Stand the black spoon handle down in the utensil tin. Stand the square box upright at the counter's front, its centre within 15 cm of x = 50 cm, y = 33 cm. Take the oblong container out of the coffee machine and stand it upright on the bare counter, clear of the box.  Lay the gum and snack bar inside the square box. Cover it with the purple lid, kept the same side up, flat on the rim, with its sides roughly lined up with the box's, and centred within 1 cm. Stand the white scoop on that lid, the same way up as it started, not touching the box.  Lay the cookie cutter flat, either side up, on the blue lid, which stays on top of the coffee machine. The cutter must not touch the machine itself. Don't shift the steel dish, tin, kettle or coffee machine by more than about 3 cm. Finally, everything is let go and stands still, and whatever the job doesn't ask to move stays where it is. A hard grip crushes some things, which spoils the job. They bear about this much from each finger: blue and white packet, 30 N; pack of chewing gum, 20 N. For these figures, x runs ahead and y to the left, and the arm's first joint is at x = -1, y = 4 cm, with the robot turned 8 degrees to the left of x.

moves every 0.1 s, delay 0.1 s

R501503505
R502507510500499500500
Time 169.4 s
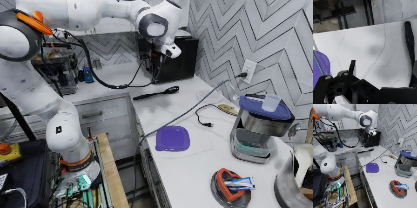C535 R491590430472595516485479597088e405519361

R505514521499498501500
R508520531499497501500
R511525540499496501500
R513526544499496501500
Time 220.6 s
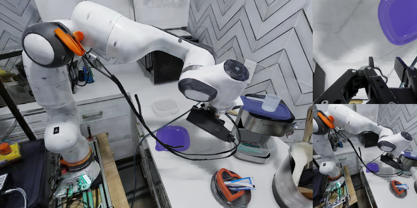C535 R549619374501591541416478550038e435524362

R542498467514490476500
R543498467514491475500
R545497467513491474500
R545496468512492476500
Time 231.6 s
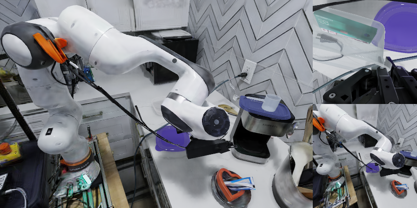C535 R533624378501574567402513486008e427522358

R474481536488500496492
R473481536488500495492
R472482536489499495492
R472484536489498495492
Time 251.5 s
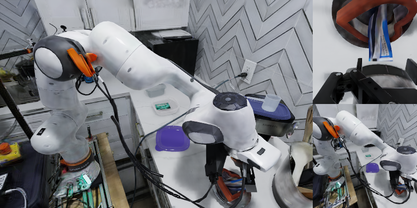C535 R578630319541591496524493597070e446530355

R506500500
R505498499
R504498500
R503498500
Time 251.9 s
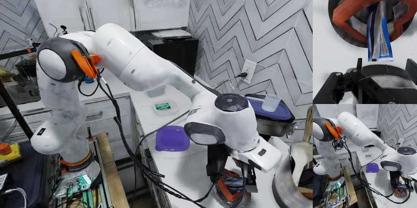C535 R579631319541591496525493597070e447531355

R504503500
R505508499
R506513498
R507517497
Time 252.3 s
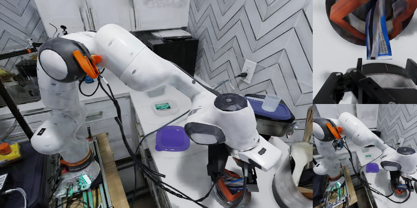C535 R580631320542591495525494597070e448531355

R508516497
R508514498
R508512499
R508510500
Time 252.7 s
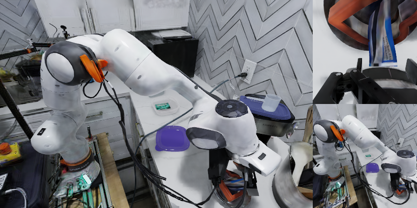C535 R582636319542591494526495597070e451533354

R507507501
R505504502
R504501502
R503500502
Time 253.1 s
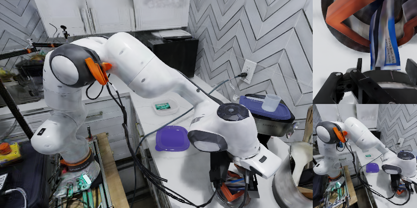C535 R583639318541591493526495597070e453534354

R502499502
R502499502
R502500502
R501500502
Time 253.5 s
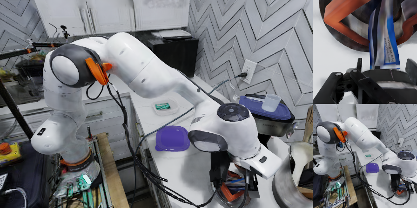C535 R583638318542591494527494596070e453534354

hold
hold
R500500500499499500477
R500500499499499500477
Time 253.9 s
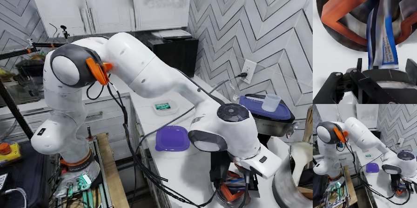C535 R584638319542590495526494596068e453534354

R500500499500499500481
R499500499500500500491
hold
hold
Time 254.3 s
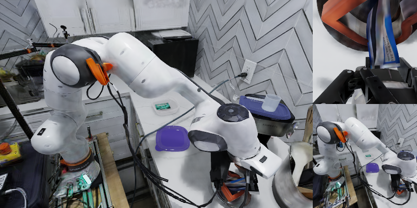C535 R584638319542590495525494597048e453534354

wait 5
R501495499
R502491500
R505479499
R508468499
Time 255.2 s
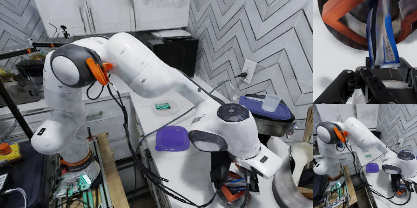C535 R584638318543590494525494597048e453534354

R508459499
R506455498
R503461498
R500469499
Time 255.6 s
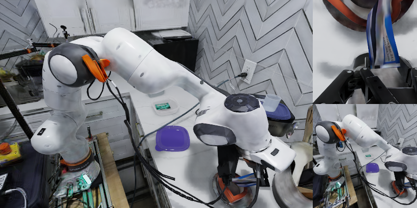C535 R588628318545589495524493597048e452534354

R497482500499501503500
R496491500499501503500
R494497501499501503500
R494498501500501503500
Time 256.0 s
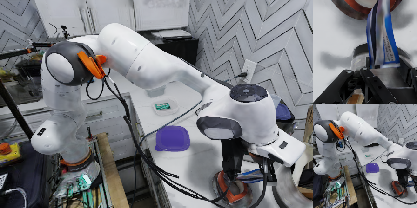C535 R589622317545589495524493597048e451533354

R494498501500501503500
R494498501500501503500
R495497501499501503500
R496496501
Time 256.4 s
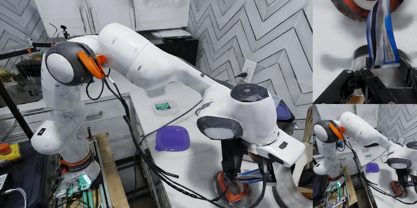C535 R589622317544590495524493597048e451533354

R498497501
R499498501
hold
hold
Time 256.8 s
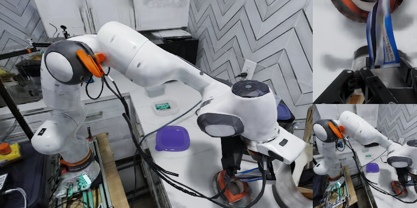C535 R588621318542590494525494597048e451533355

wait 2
R498501505
R495501510500499501500
R489501522500497502500
R482500532500495503500
R476500540501494503500
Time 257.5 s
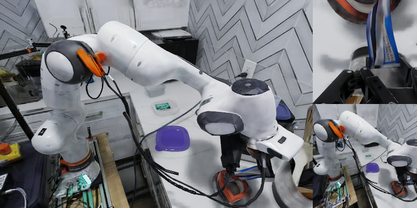C535 R588622321541591495524495597048e450532355

R472499544501493504500
R470499545501493504500
R469499545501493504500
R469499545500493504500
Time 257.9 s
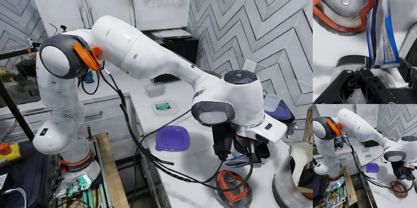C535 R582621333538593498517496598048e446529358

R469499545500493504500
R470499545500493504500
R470500545501493504500
R470500544501493503500
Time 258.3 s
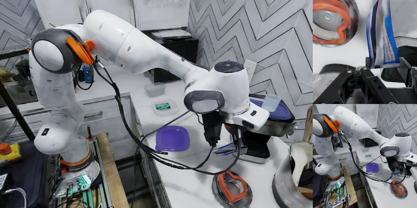C535 R575621346533594500510496599048e440527360

R471500544500493503500
R471500543500493503500
R471499544500493504500
R471499544500493504500
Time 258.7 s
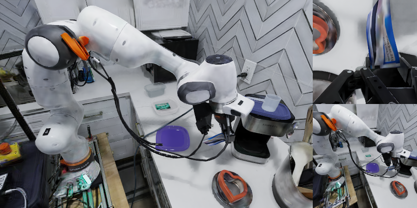C535 R569621359529596502504497600048e435525362

R472499544500494504500
R472499543499494503500
R472500543499493503500
R474500539499494503500
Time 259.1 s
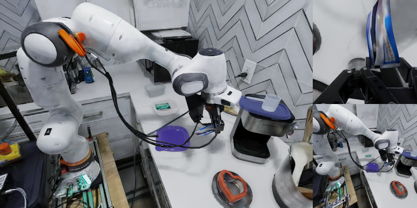C535 R562620372525597503497497600048e431523364

R477500535500494503500
R482500526500495502500
R486500519500496501500
R484501522500496501500
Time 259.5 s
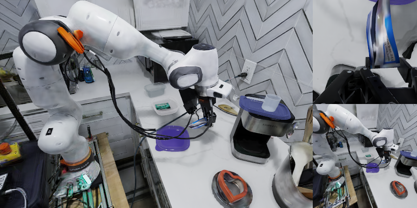C535 R557620382521598504492497600048e428522365

R481502529499495502500
R477502537499494503500
R475502543499494503500
R474503544499493503500
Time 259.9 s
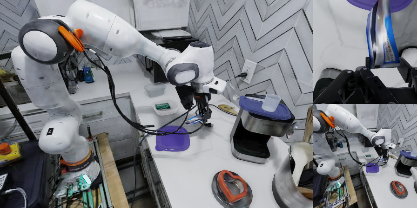C535 R552621390518598504487498599048e427522366

R474504543499493503500
R474505542499493503500
R475507542499493503500
R475508542499493503500
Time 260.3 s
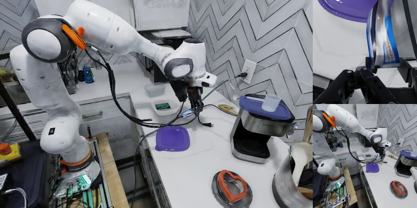C535 R546621403514599504480498598048e426522367

R475509542499493504500
R476510541498493504500
R477512541498493503500
R479514542498493503500
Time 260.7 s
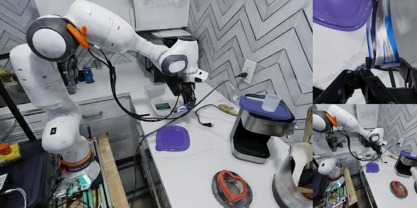C535 R538623415510599504474499596048e425522369

R480516543499493503500
R481518543499493504500
R482518543499493504500
R483518543498493504500
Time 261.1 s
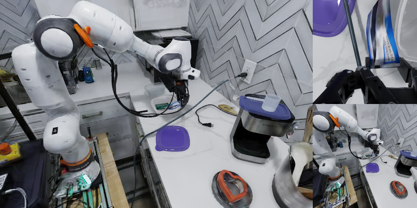C535 R531627427507600502467500594048e426522372

R484516545498493504500
R485517546499494504500
R485518546499494504500
R490525537499495503500
